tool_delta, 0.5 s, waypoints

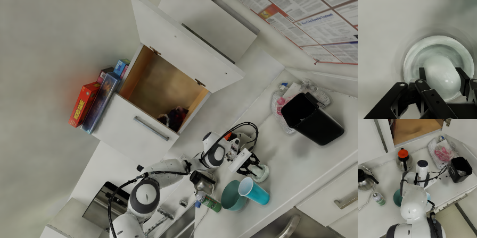R -118 600 883, -1 100 0, -100 -1 9, 45. Camera 632, -14 9 99, 57 82 0

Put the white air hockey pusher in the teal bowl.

R499500458500500500460
